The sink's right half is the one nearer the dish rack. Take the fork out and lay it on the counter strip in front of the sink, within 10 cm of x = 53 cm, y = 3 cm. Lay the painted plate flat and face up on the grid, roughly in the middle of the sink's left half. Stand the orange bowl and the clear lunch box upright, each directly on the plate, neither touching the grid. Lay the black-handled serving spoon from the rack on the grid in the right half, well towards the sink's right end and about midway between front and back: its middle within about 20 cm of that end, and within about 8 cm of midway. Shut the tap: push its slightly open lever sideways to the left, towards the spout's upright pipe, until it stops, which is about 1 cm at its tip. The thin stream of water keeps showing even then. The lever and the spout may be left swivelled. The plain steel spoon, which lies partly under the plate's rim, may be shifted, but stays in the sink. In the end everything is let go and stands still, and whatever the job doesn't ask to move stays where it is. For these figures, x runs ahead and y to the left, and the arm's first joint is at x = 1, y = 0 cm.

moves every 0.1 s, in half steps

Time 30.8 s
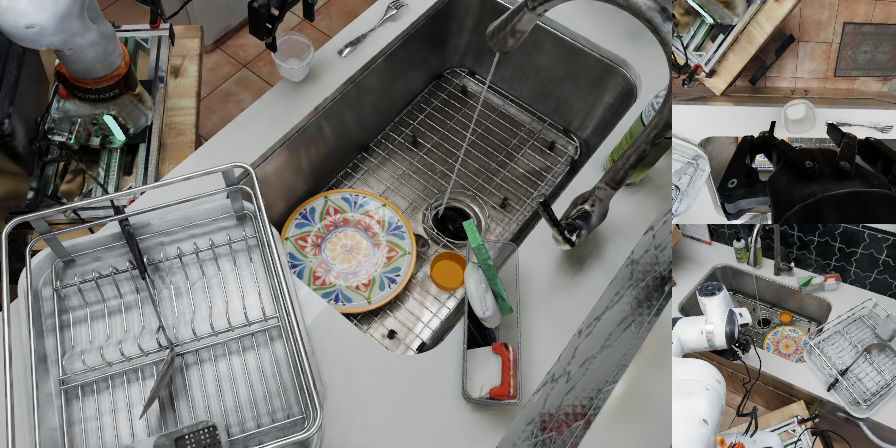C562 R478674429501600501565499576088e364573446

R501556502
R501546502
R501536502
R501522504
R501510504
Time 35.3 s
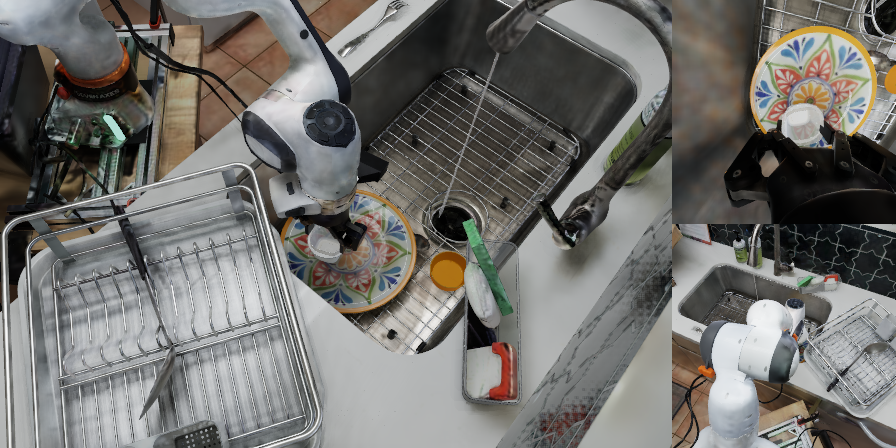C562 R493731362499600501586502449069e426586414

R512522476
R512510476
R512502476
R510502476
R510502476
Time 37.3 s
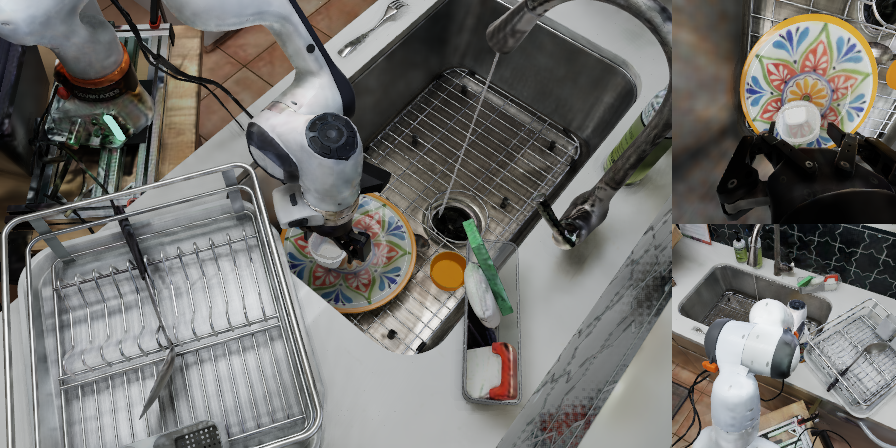C562 R494734359499600500586500449088e429589412

R498496501
hold
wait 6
R498478501
R498454501
R529438500494482500500
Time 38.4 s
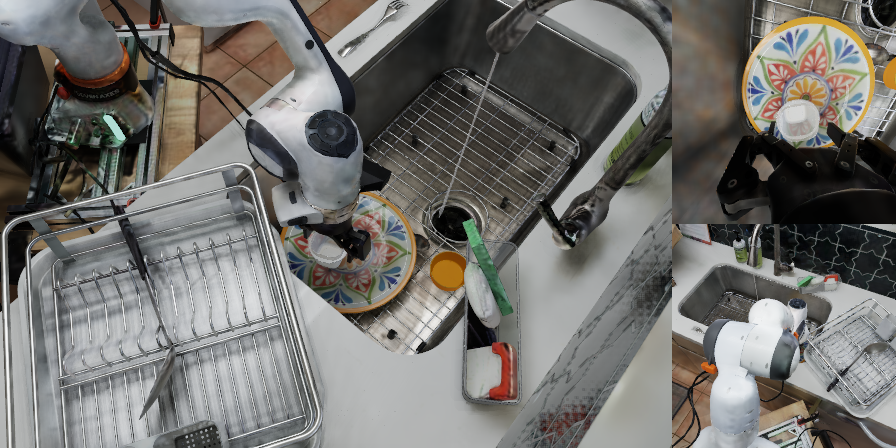C562 R495731359500600500586500449088e428588413

R560428499489466499500
R598446498483446499500
R624470496479434500500
R639492492476426503500
R649510489476422503500
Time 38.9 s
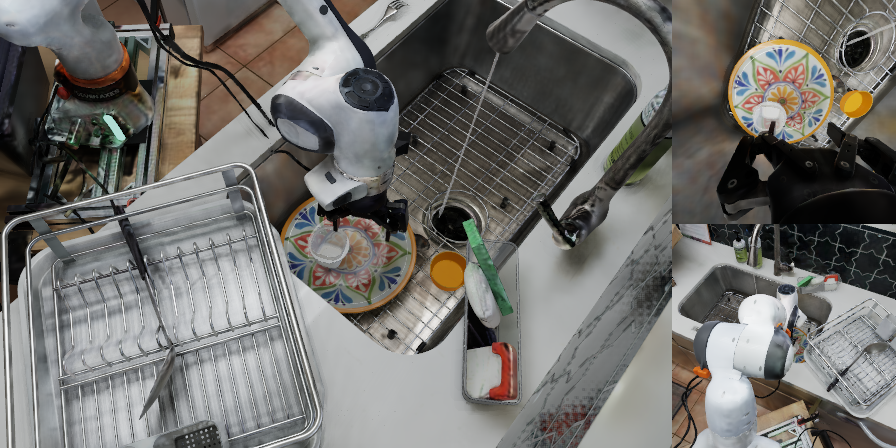C562 R511720360504600491598495482088e429587416

R658522482474422504500
R661526479474422504500
R659534474473422502500
R655540475475420499500
R629556472477428499500
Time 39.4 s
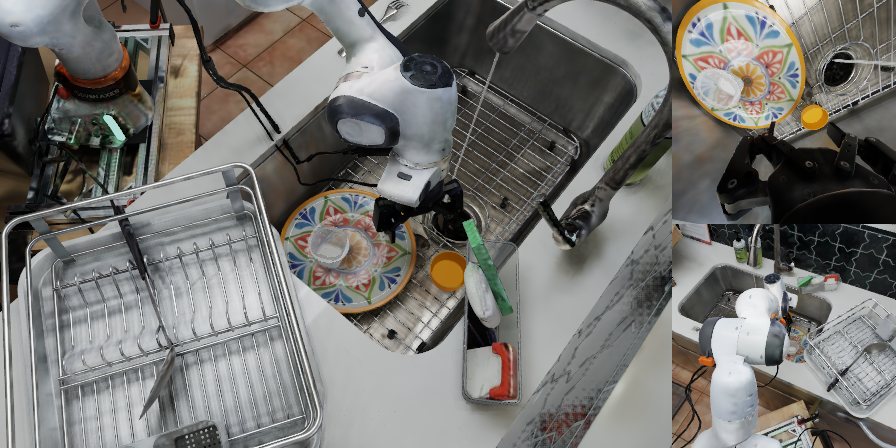C562 R536721359510598481595497531088e439596415

R605570469479434498500
R575572471483450499500
R555566475487462498500
R542546481491476497500
R533528484493486496500
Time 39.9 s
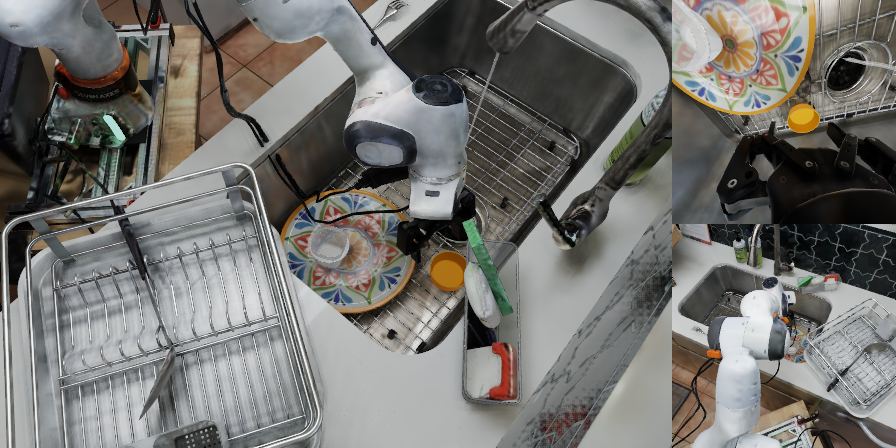C562 R544730356514596477584501554088e445605412

R530518489494492495500
R527512492496494495500
R525514493497494497500
R523516493497494497500
R519516494
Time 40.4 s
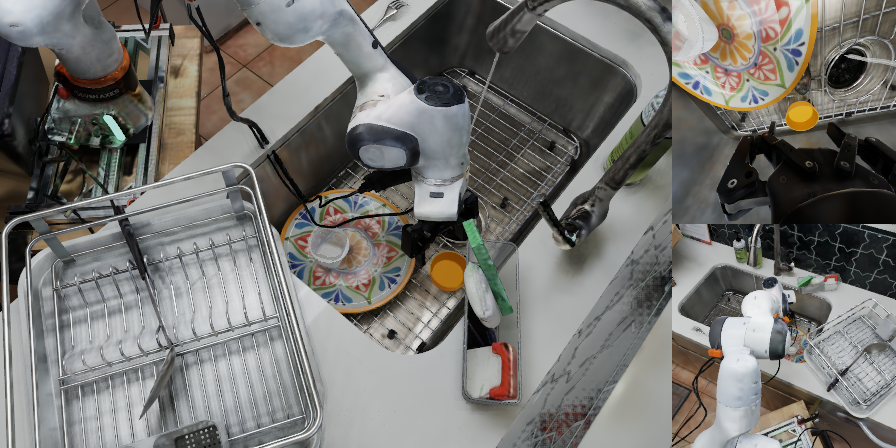C562 R546730355516596476583501556088e446606412

R513514496
R508510498
R504502499
hold
R499494502
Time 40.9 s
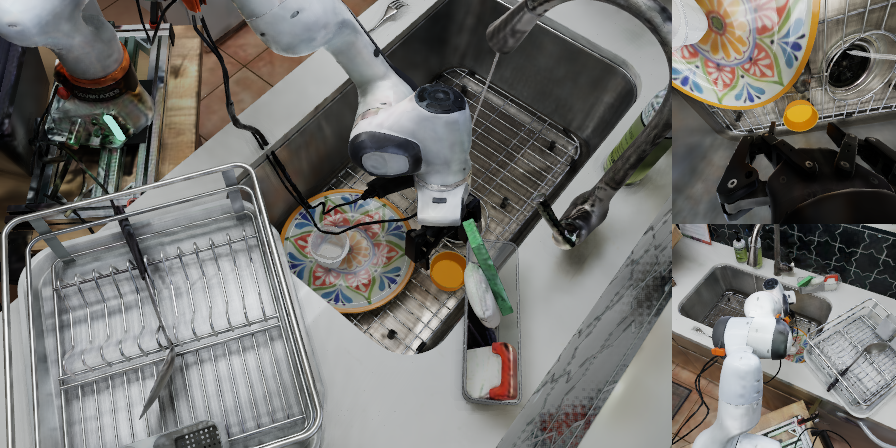C562 R548732354517595476582500557088e447608410

R497496503
R495496504
R495498504
R495498504
R495498504
R495498504
R495498504
R503516497498500499500
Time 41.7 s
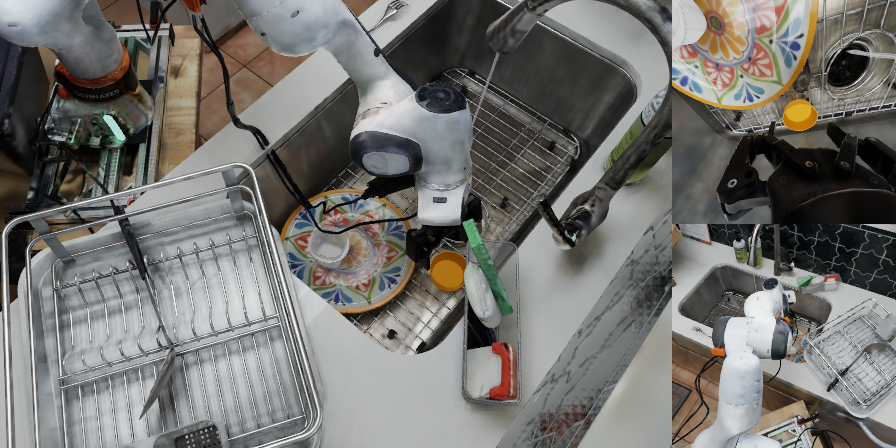C562 R548732355517595475582500557088e447609410

R514534490
R520556484497498497500
R529572477495498497500
R532574474495498497500
R531568470495498497500
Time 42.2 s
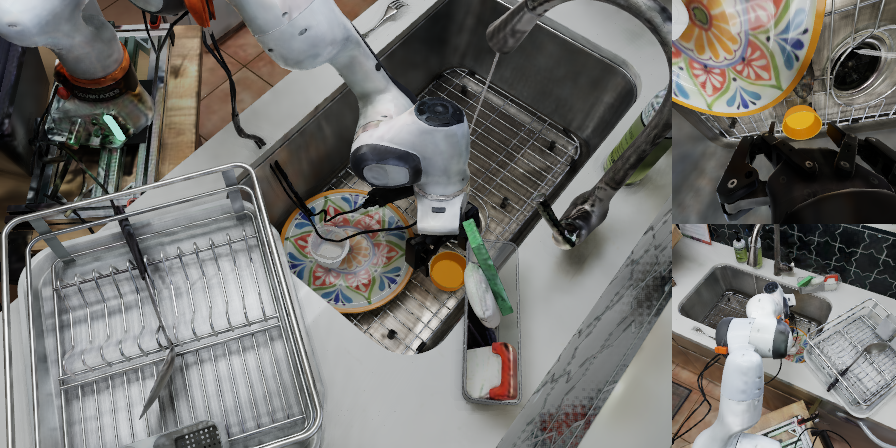C562 R549740354517595476582500557088e450613409

R529552472495498497500
R526536476495498497500
R521522479
R518512482
R516508485
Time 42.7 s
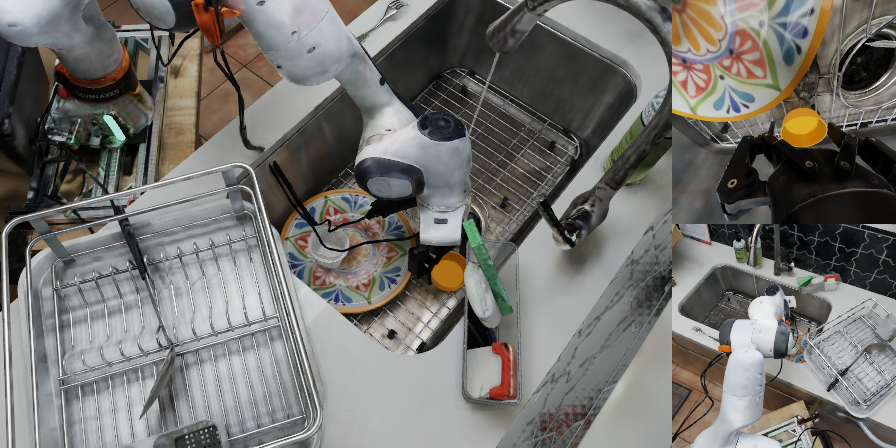C562 R551745352517595475582500557088e452619408

R514506485
R512508486495498497460
R511510488497498497460
R507510494498498499460
R504508499498500501460
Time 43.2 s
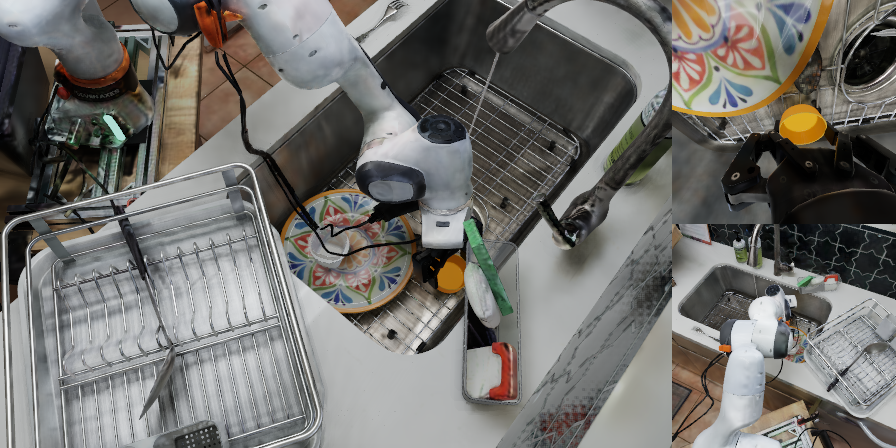C562 R552745350519595474582500558075e452620408

R501508502500500500460
R499508502501500502460
R497508503
R497508503
R497508503
R497508503
R497508503
R497508503
R497508503
R497508503
R497508503
R491484511
R486460517
R467438531502516501490
R448418543502530501490
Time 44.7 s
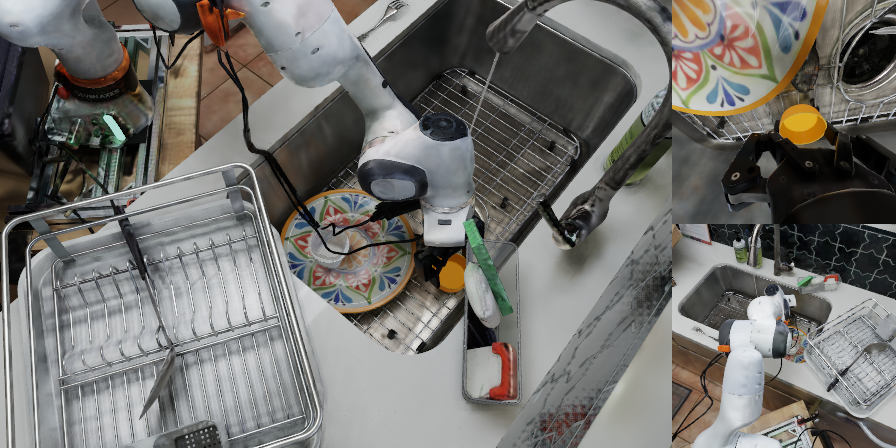C562 R553744351519594473583500556075e453619409

R425418549502552501490
R407426553503570503490
R395440554503582503490
R391454555504586501490
R391462553504588501490
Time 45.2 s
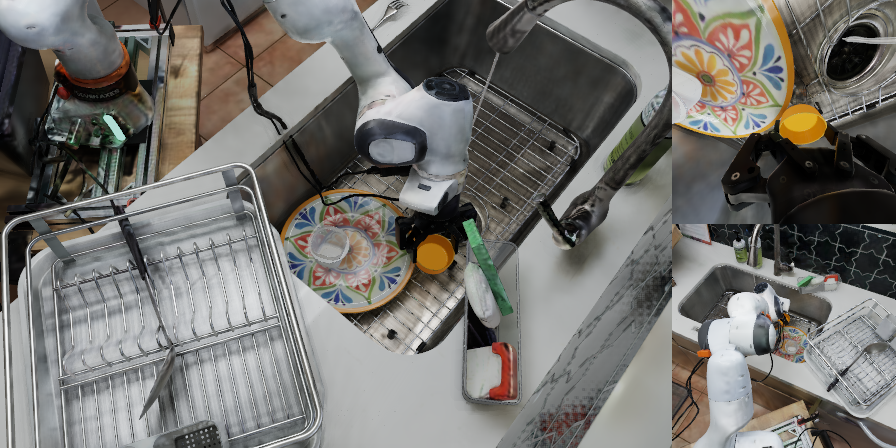C562 R542738358506594466598500518075e452610421

R390468551506588500490
R392468551506590498490
R392468551506590498490
R395468552506590498490
R397470554506588498490
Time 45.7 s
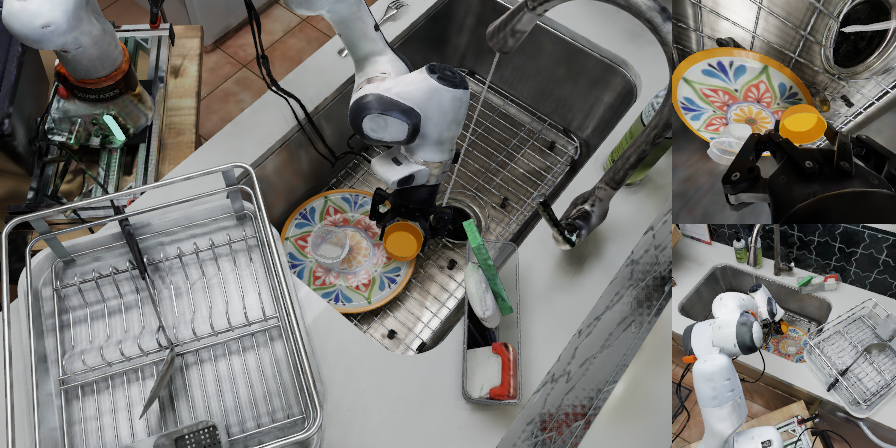C562 R527737364488593466594499465075e451606430

R409476550508582498490
R419482545508574498490
R432488537508554498490
R443494532508538500490
R450502527508524500490
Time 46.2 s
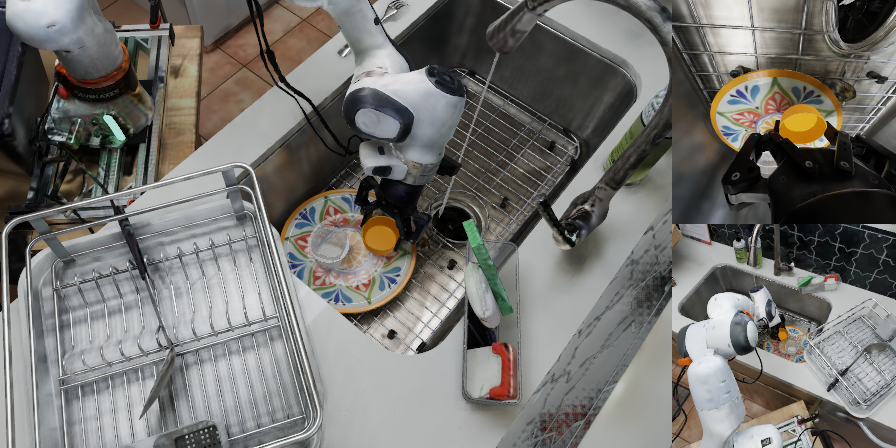C562 R517739367479594472576498436075e451605433

R455510526508516500490
R463514522508512500490
R472516517508508498490
R482510516505506496490
R488502514505506496490
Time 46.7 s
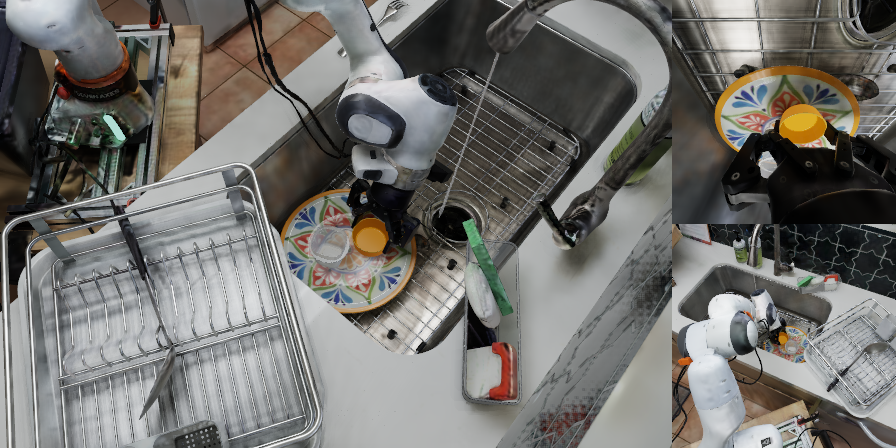C562 R513742368477593473574499433075e451606433

R490498515505506496490
R490498515505506496490
R490498515505506496514
R488498516507506496513
R490498515505504496513
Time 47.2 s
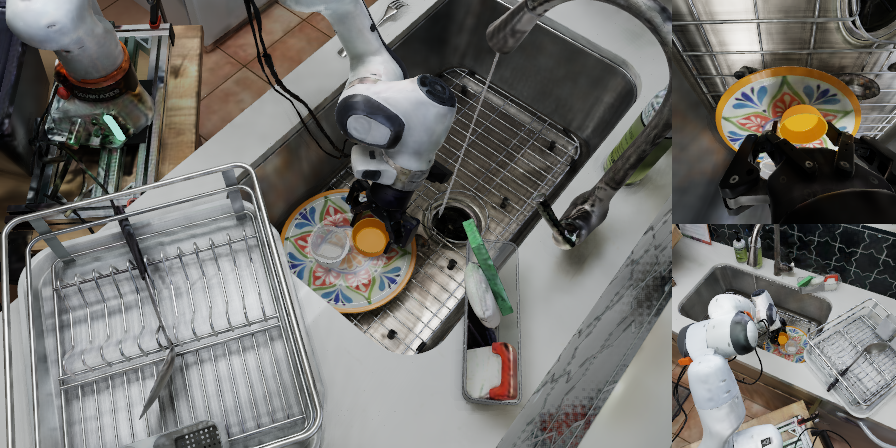C562 R513743368477594474573499431085e451606433

R489496514506502498507
R495492512
R498488509
R500486506
R499490504
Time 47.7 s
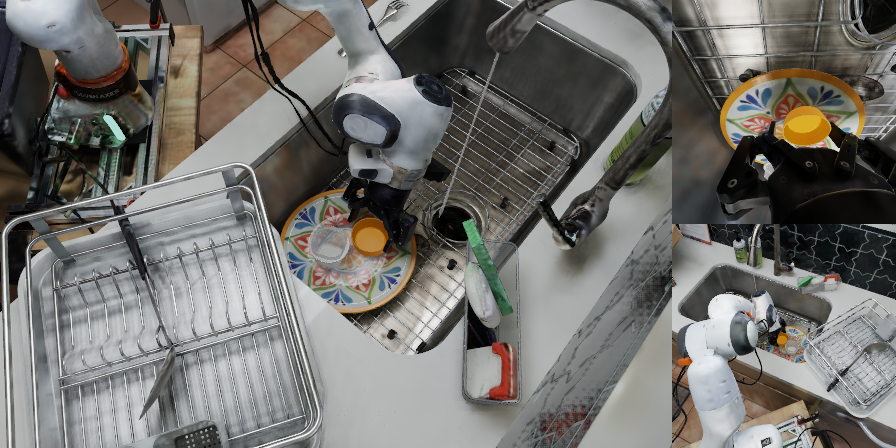C562 R512742370478594476572499431088e451605433

R496494501
R496498499
R497502497
R497502497
hold
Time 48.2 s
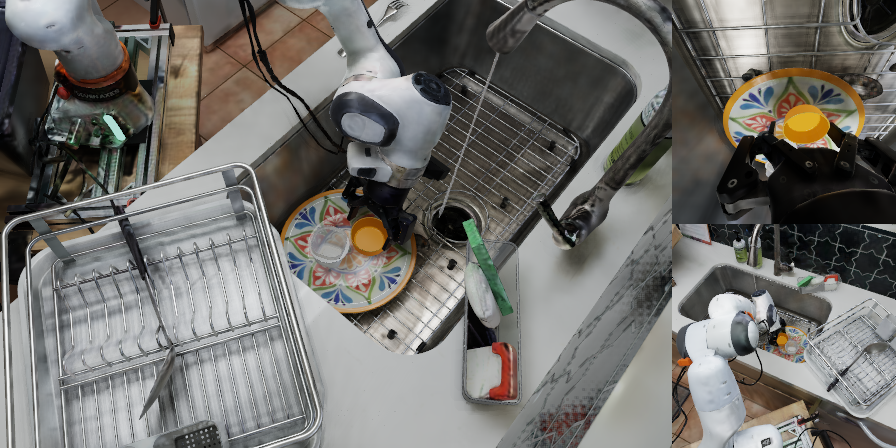C562 R512742370478595477572500431088e450604432

hold
hold
hold
hold
R505476503
R508452506
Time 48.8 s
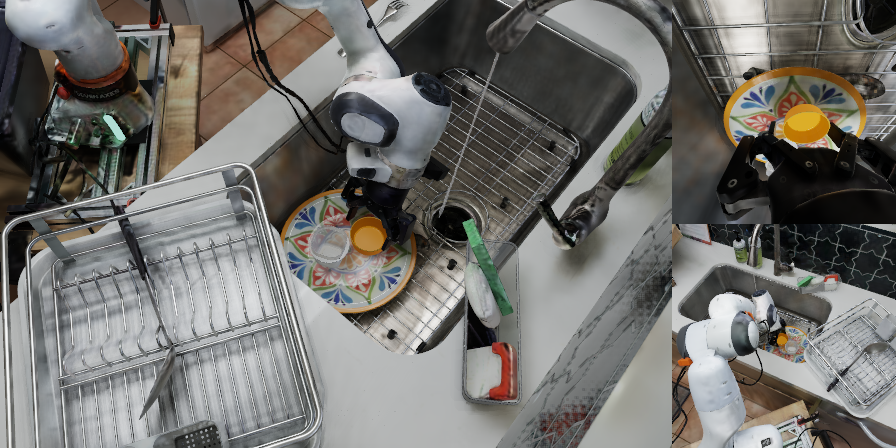C562 R512741370477595477572501431088e449603432

R530428481498482501500
R551412454496462501500
R555422413494442502500
R553442382495430504500
R519474361493422504500
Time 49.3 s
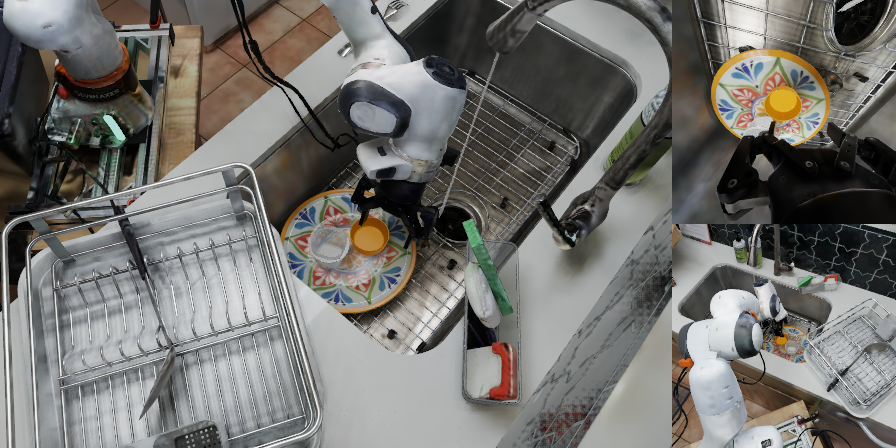C562 R519728360484595472589501454088e446600429

R496498353493418504500
R470516357493416504500
R455528363495416504500
R452538389496428501500
R455546413496440501500
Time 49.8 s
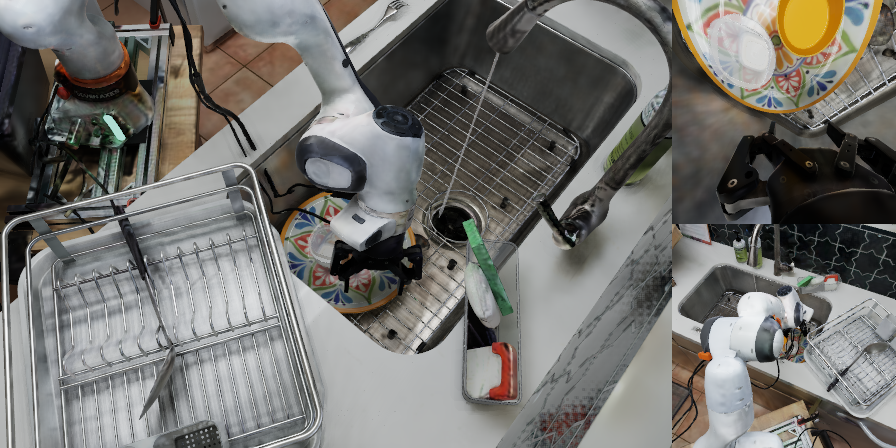C562 R512730333497594466600503500088e443600416

R468560447496460501500
R479576471496476499500
R493580490498486499500
R501578496498492499500
R507568496498494499500
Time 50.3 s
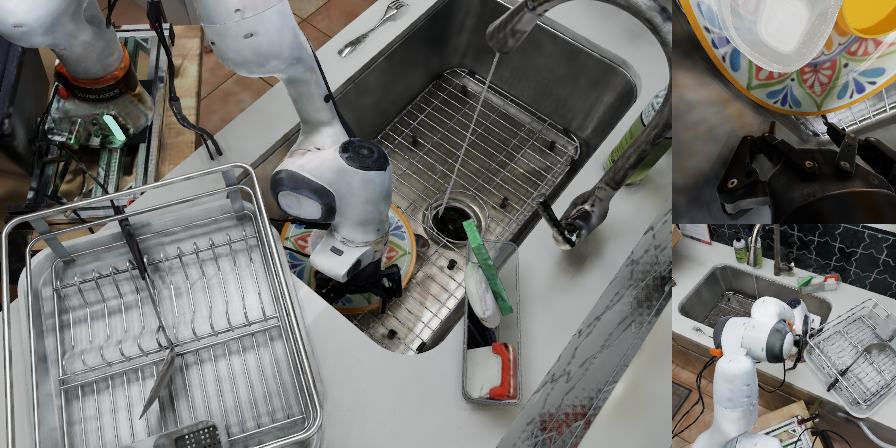C562 R507740329501594466599503512088e444604410

R510556493496496499500
R514540490495496497500
R516526489495496497500
R516518489
R514514490
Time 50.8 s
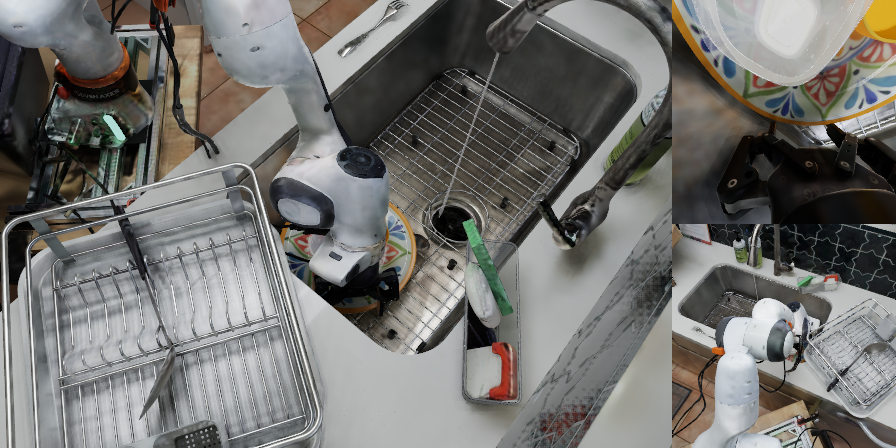C562 R507744329501594466599504513088e446607409

R514514490
R514514490
R512514490
R508510491
R504506493
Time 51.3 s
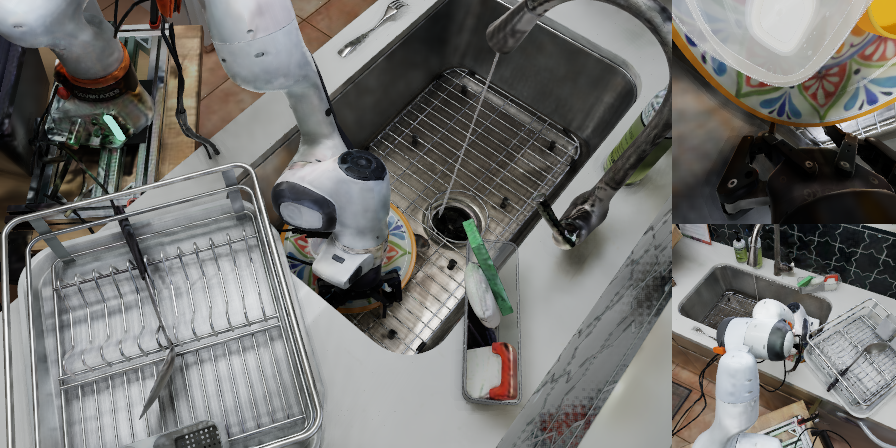C562 R508746328502594465599503514088e447609409

R500500494
R499496496
R497494497
R496496499
R497496503
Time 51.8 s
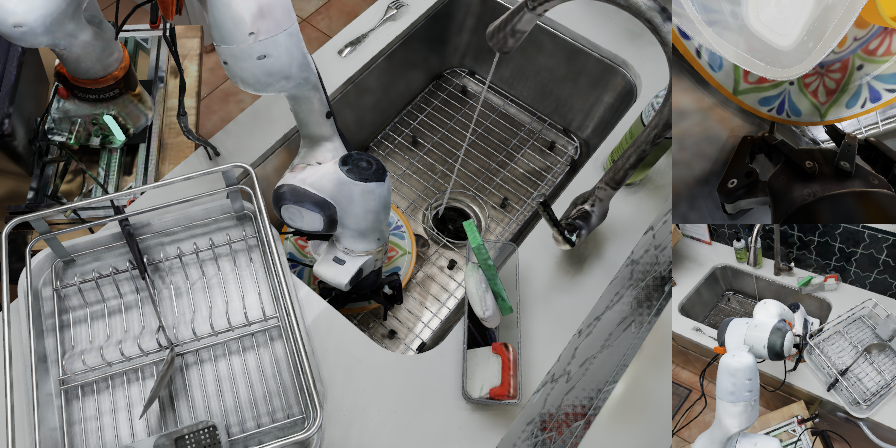C562 R509746327502593464599503514088e447609409

R497498503
R497498505
R497498505
R497498505
R497498505
R488496510502512499500
R478496517502524499500
R462494528504538501500
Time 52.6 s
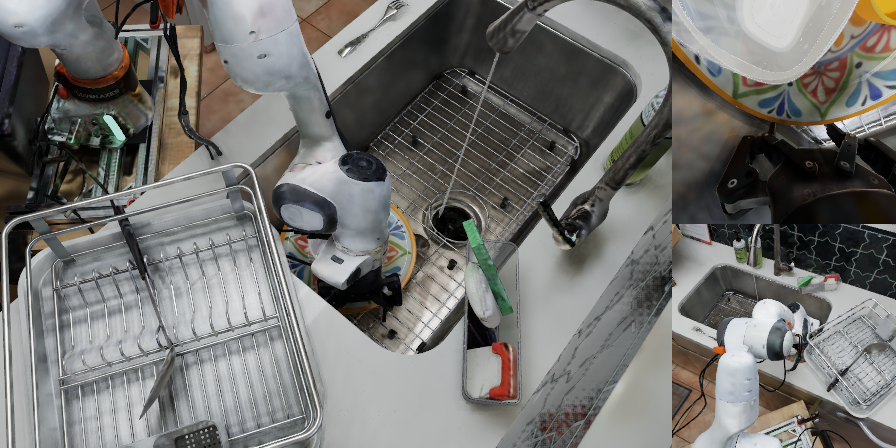C562 R508746327501593464600502508088e447609410

R449492538506548500500
R443490548510556499500
R441488555512558498500
R441488561515560495500
R444490565515560495500
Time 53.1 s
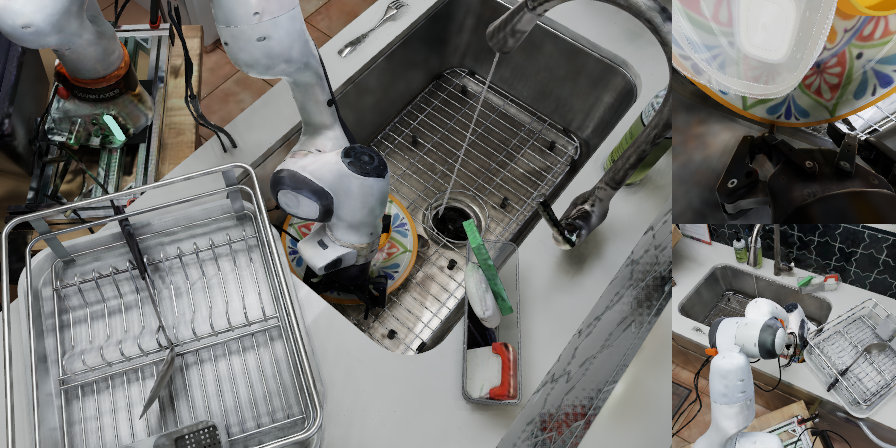C562 R500746332492594467598500479088e448607414

R450490569517560493500
R455492572517560493500
R466492577521552492500
R476492580522544489500
R490494584525536486500
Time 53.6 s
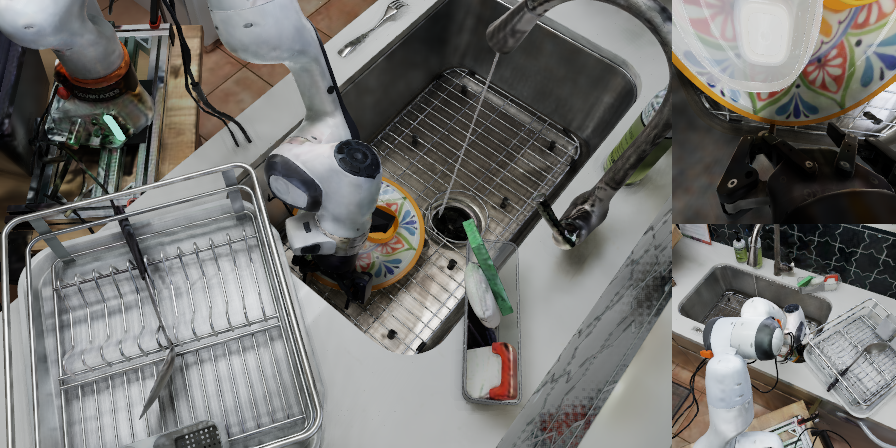C562 R493747342488597478584498447088e445603417

R499494588527532486500
R508494589528530483500
R513492586528528483500
R520492582525522484500
R525492578521518487500
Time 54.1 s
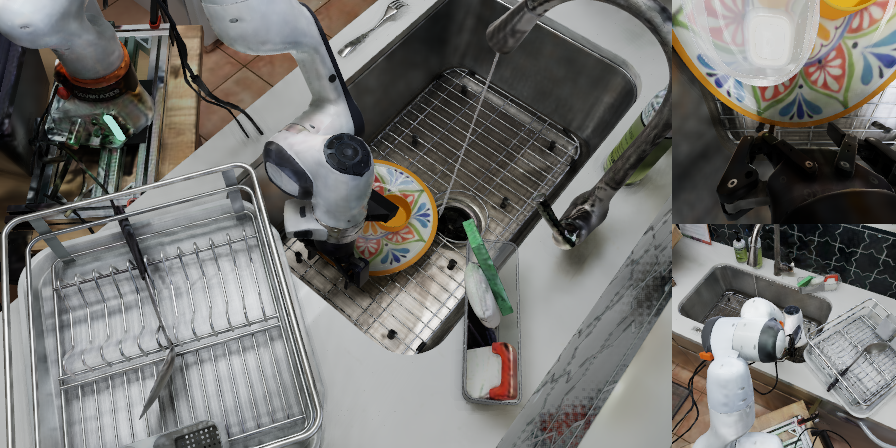C562 R495748354494599490575498434088e443600416

R530494574517514489500
R534496573516512489500
R536498571516510489500
R537498568516510489500
R538498566514510490500
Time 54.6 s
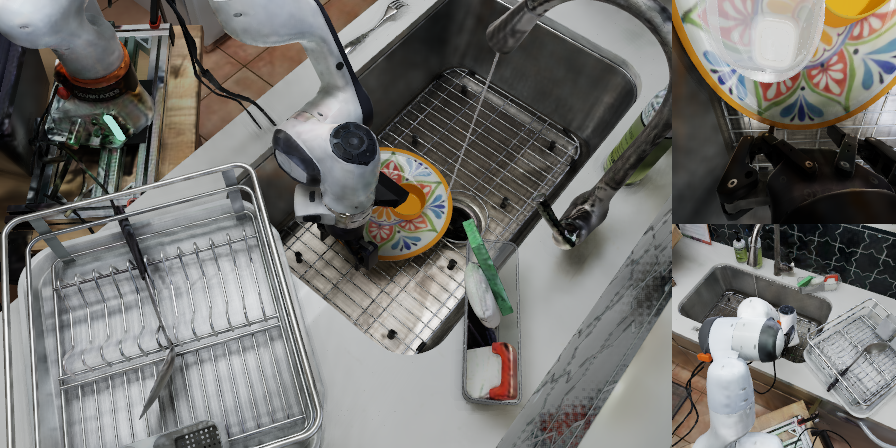C562 R501749364498600496572499431088e443599417

R542496563514510490500
R545494560512510490500
R548494557510508491500
R554492555508508491500
R558492554507506494500
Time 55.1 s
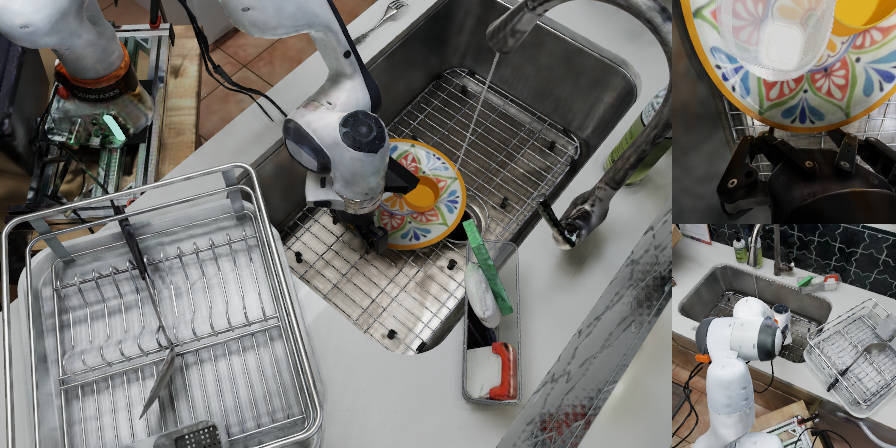C562 R507749373500600500570500428088e443599419

R560494555507506494500
R560496555507506494500
R558500554507506496500
R557504552507504496500
R557508552508504498500
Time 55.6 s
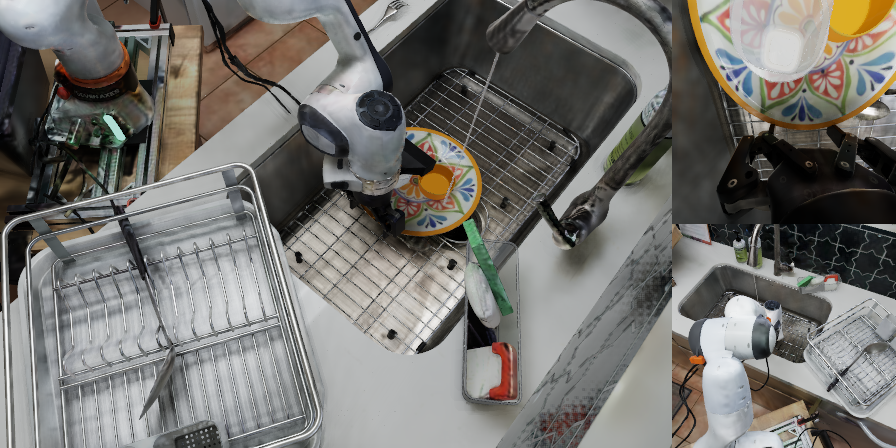C562 R515748382503600500569498428088e445600423

R558510554508504498500
R558510554508506500500
R560510555510506499500
R560510555510506499500
R560510555510504499500
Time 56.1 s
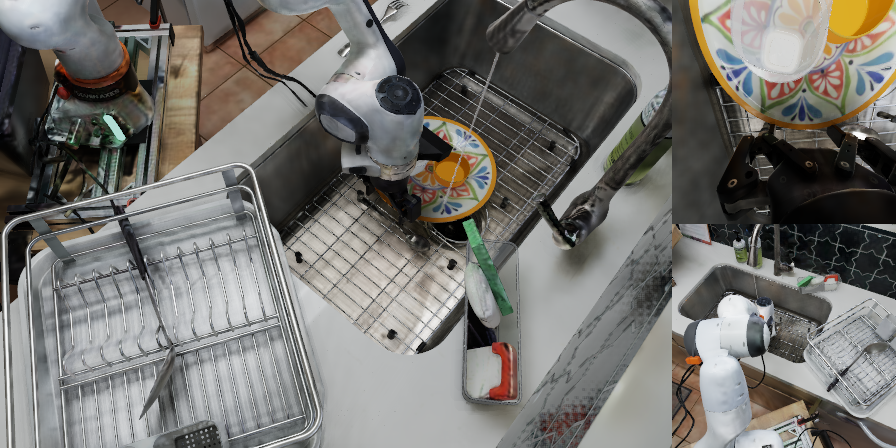C562 R523748389504600501568498427088e447602426

R558510554508504500500
R558510556508504500500
R558512556508504500500
R558512556508504500500
R558512556508504500500
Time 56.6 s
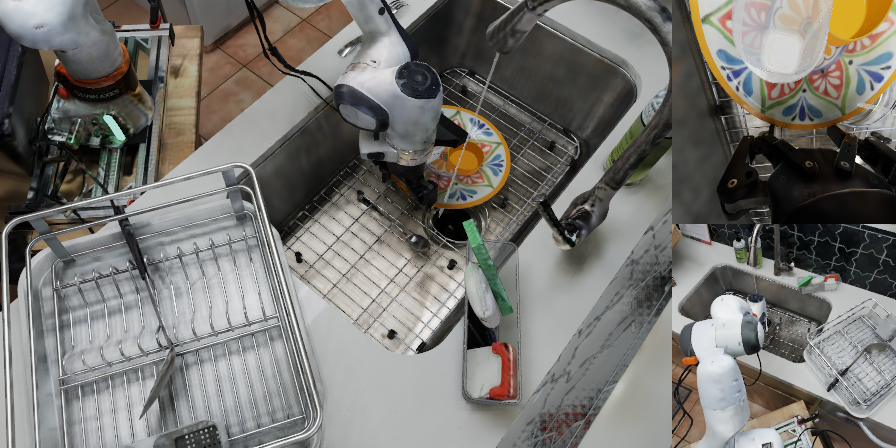C562 R532748397505600501568498427088e450605429

R558512556510506499500
R558510556510506499500
R558510556510506499500
R555510551508504500500
R550510548508504500500
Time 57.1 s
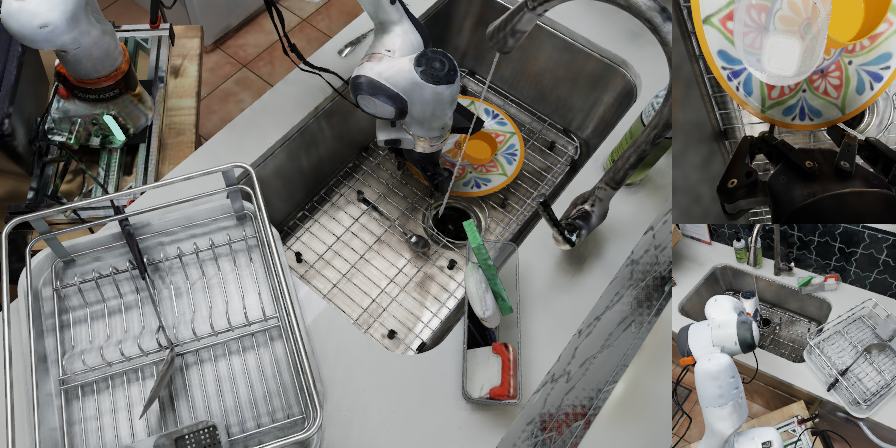C562 R540748405506600502567497426088e452607432

R538510537508504500500
R526510526508504500500
R515510516508504500500
R512510513509504502500
R510508514509502502500
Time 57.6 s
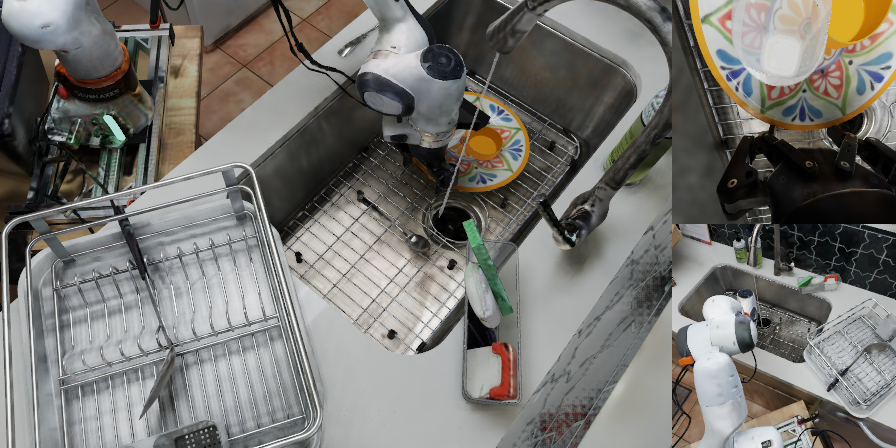C562 R542748407506600502567497426088e454609433

R510508514509502502500
R512506511506502500500
R509506508
R506504505
hold
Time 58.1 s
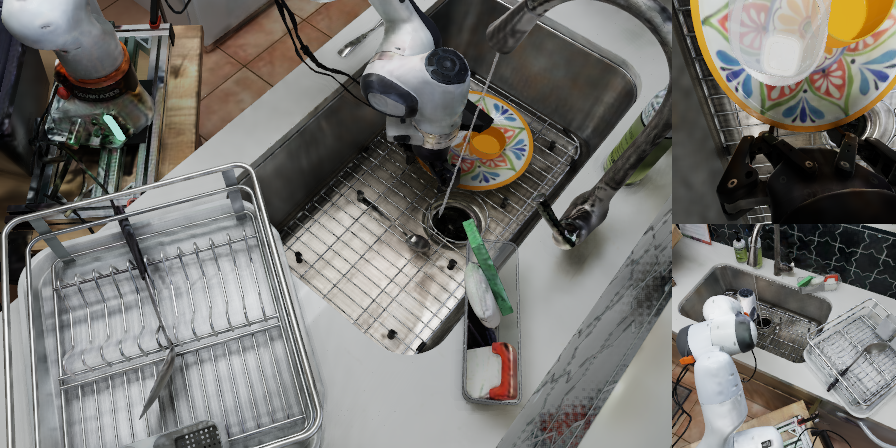C562 R544750409506600505565500424088e454611433

hold
hold
R498496499
R498498499
R496498499
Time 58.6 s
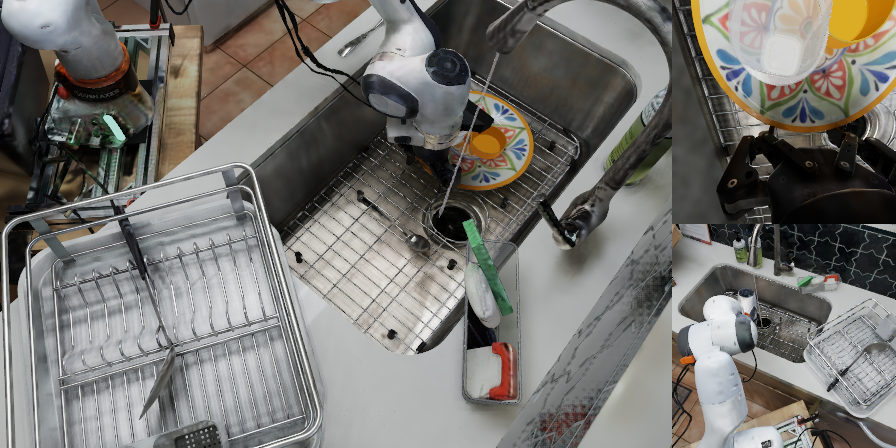C562 R544750409506600505566500425088e454611433

R496498499
R496498499
R496498501
R496498501
R483478486
R470458469
R443426434500490500500
R417398404498478501500
R396380383499470502500
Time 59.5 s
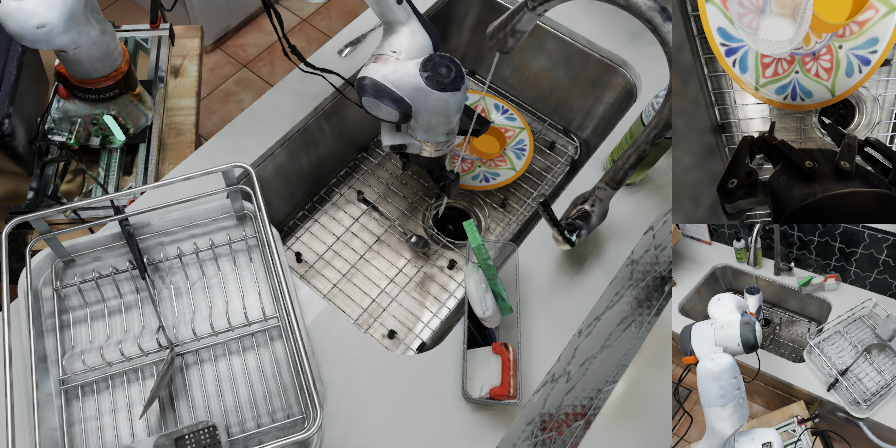C562 R540743399507600506570499429088e450605429

R384372376497464503500
R380372377495460504500
R379376382495458504500
R382376391493456504500
R388372396492456502500
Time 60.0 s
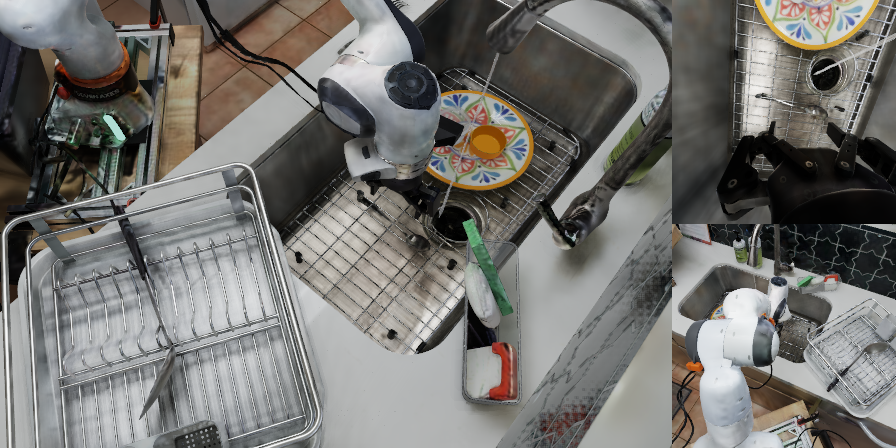C562 R523721374505600507585499448088e435591422

R394362404492456502500
R399352413492456502500
R407342425493456504491
R414334434493456504491
R423328446492456502488
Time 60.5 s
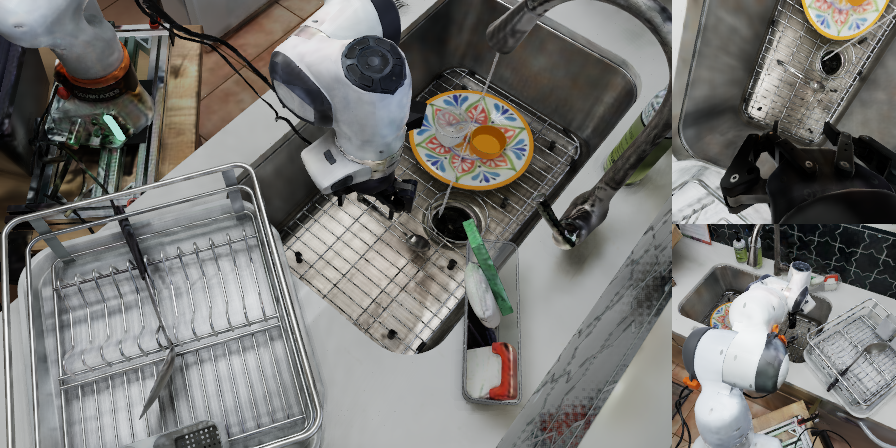C562 R508693358504600506596498473078e419580421

R435322450492458502495
R440320453492458502491
R441320451491458505495
R426334441491456505489
R411346431489454505494
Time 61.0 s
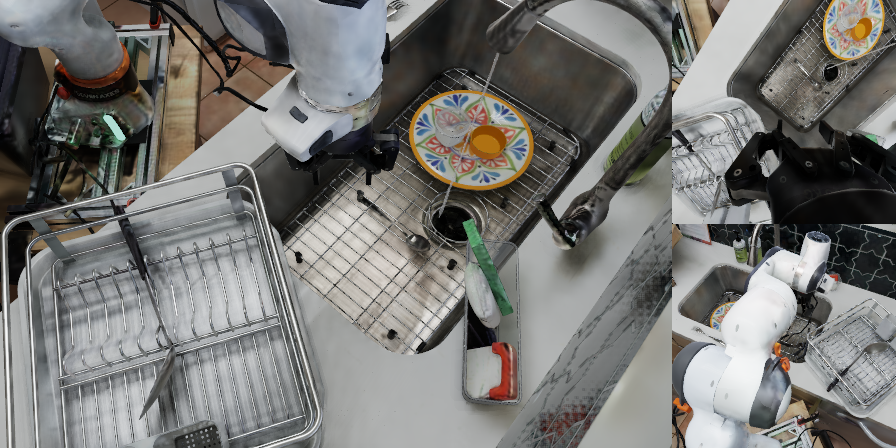C562 R499663352503600506600497498067e406575424

R381382416489454505486
R360412408489452505491
R340456404491454505485
R330488405491456505493
R326518412491458505488
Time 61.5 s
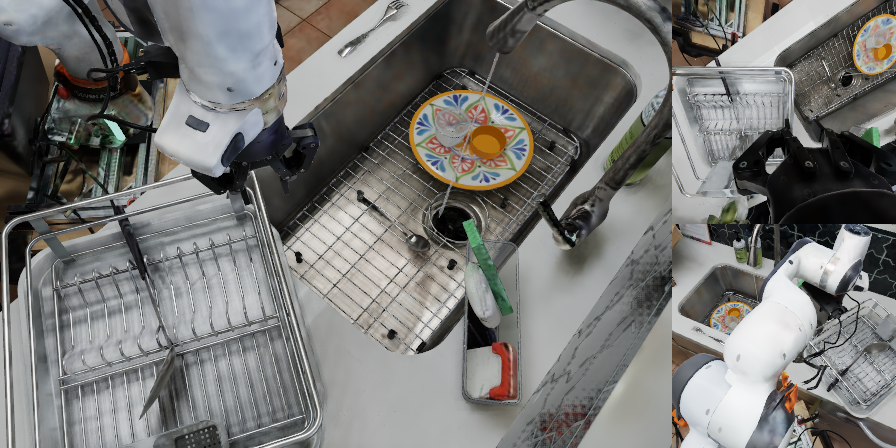C562 R473646334502600503595497531044e395572425

R325536418493458504493
R332558427492466502492
R338574433490476503500
R357588447490486503500
R375596458490492503500
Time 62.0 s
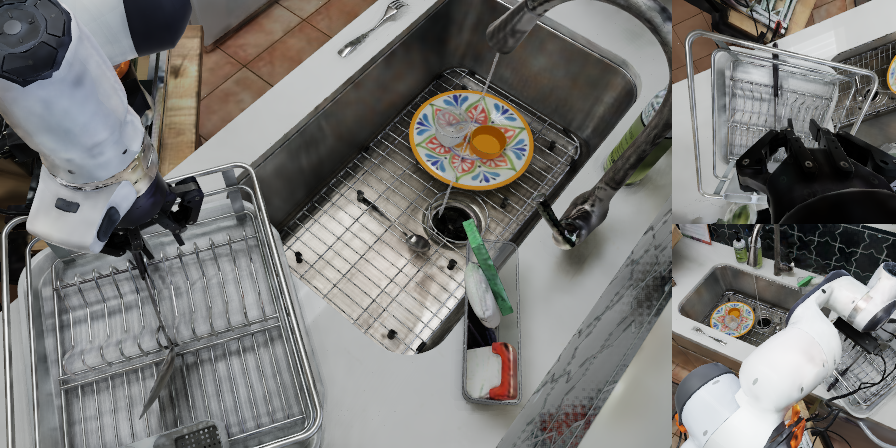C562 R443656321501600503588498547035e388571426

R410578472492496502500
R435560480492496502500
R464532486492498500500
R481514487490498501500
R488504489490500503500
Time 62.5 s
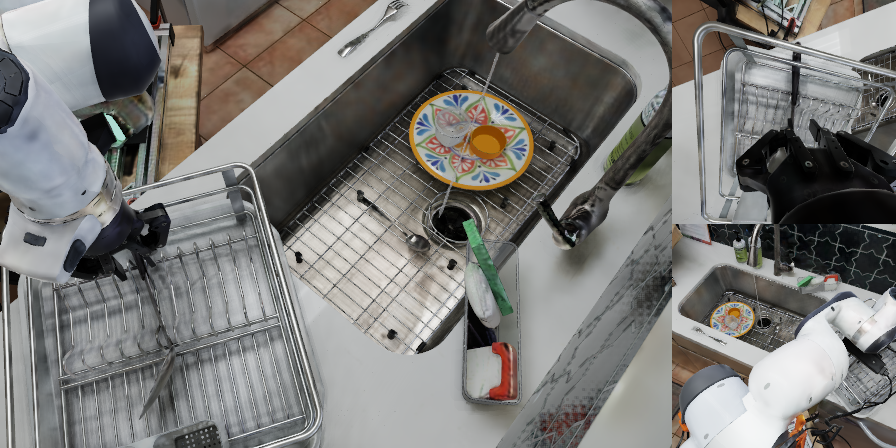C562 R434666319501600504588497548035e386571425

R491502490490500503500
R491500490490500503500
R491500490492500502500
R492500494494500502500
R495500497
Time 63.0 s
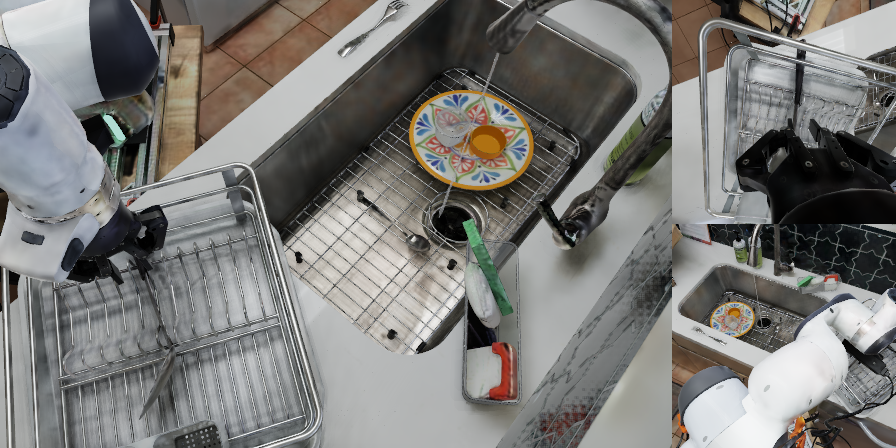C562 R433666318500600501587499549035e386571426

hold
hold
hold
hold
hold
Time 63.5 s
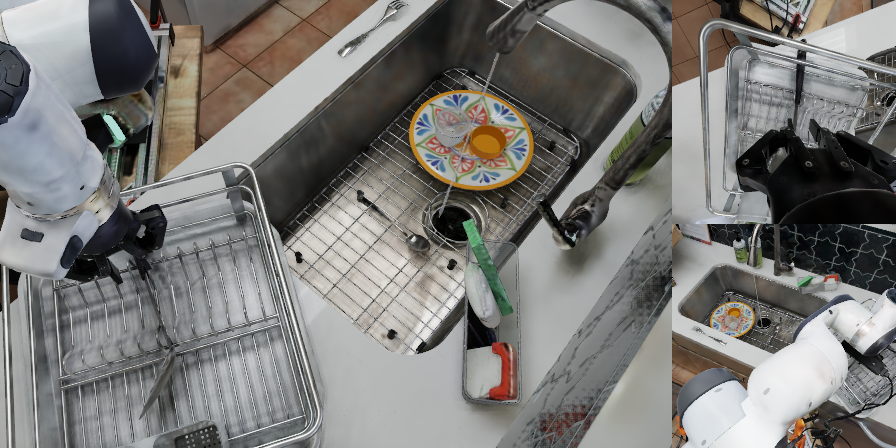C562 R433666318500600500587500549035e385571426

hold
hold
hold
R503524495
R508548491
